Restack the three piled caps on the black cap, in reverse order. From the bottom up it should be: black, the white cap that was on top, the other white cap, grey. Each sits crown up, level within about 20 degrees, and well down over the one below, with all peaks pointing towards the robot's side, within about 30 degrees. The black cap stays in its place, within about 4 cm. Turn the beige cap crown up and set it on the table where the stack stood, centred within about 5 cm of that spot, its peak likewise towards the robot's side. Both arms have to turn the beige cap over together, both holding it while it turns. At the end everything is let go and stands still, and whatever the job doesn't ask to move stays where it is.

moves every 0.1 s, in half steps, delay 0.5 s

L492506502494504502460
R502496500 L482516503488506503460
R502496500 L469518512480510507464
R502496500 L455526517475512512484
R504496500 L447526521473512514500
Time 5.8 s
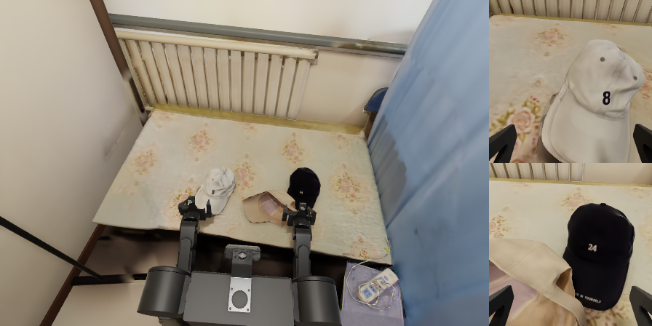C552 R568763388508534594600499492099e570777271 L450763396505533594600496496099e433777280

R502496500 L445532519471514512500
L447534519471514512500
L441536520469512514500
L445534517469514512500
L445534519469514512500
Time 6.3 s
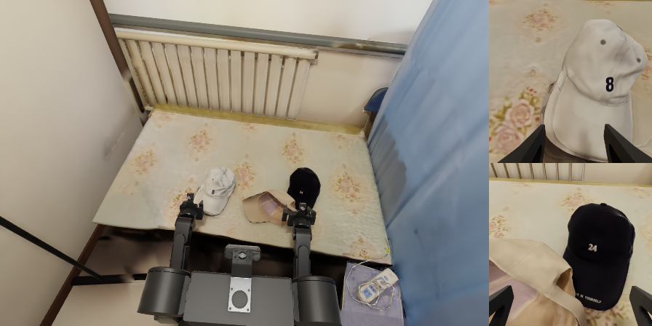C552 R568763388508534594600499492099e570777271 L448767397513547587599499486049e425775285

L445536519469514512500
L449538519469514512500
L449538517467514512500
L449538515467514512500
L455542513475510510500
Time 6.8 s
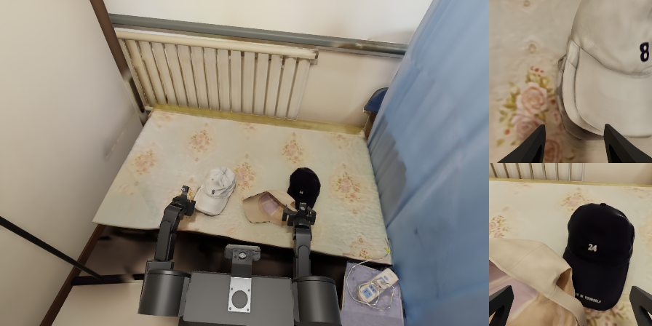C552 R568763388508534594600499492099e570777271 L436775401520571568595503469049e409767296

L464544508480506505500e466462528
L474546500482504503500e471468520
L474538500486502509500
L482524503494498504500
L492520500
